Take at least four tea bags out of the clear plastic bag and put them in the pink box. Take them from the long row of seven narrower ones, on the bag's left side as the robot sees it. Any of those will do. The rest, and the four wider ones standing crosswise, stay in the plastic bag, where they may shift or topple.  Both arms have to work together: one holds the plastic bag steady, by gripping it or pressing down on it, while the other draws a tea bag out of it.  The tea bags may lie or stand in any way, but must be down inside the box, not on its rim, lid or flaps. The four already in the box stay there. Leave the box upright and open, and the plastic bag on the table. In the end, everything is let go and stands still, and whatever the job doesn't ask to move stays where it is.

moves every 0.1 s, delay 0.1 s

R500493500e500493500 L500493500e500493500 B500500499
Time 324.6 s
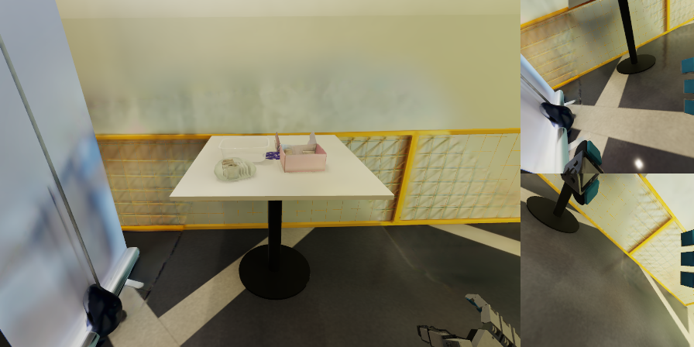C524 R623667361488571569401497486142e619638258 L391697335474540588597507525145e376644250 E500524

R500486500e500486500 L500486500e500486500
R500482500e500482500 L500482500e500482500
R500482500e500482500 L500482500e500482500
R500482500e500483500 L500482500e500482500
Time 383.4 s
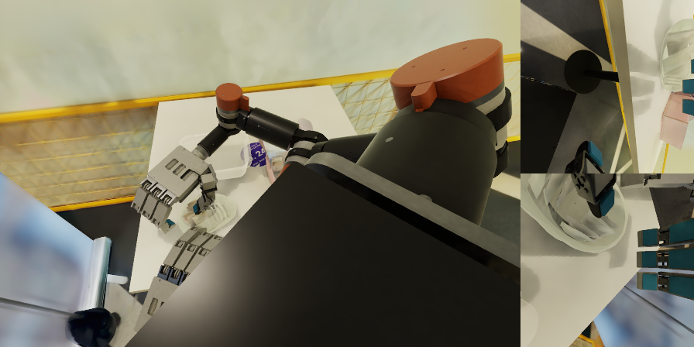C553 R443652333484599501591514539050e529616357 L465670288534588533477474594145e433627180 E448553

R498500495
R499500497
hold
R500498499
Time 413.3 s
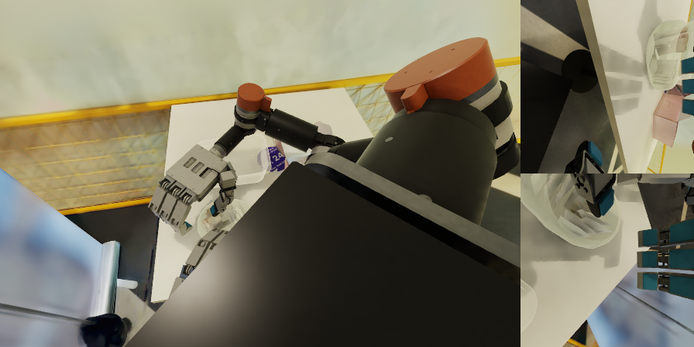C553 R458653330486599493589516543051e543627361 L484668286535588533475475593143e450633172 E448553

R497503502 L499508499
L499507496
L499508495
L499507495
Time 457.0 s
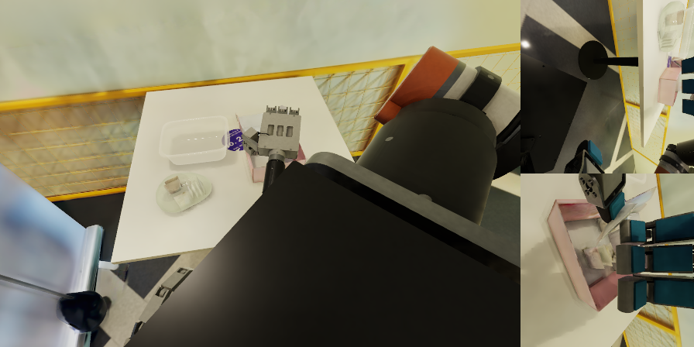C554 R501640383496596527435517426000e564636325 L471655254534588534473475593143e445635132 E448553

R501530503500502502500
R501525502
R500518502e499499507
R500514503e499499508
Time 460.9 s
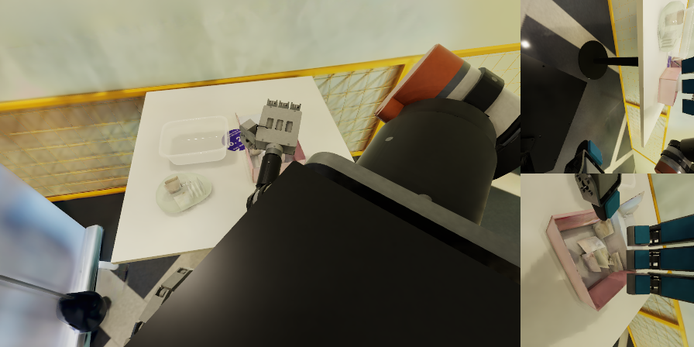C554 R500635383492596526430514430020e558636326 L471655254534588534473475593143e445635132 E448553

hold
hold
hold
hold
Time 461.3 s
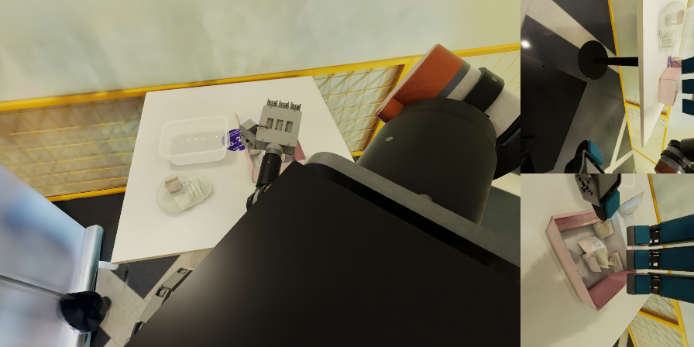C554 R500634383492596526430514430020e558636326 L471655254534588534473475593143e445635132 E448553

hold
hold
hold
hold
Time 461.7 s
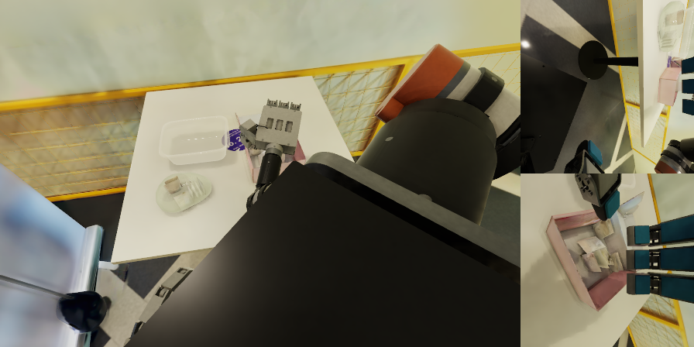C554 R500634383492596526430514430020e558636326 L471655254534588534473475593143e445635132 E448553

done
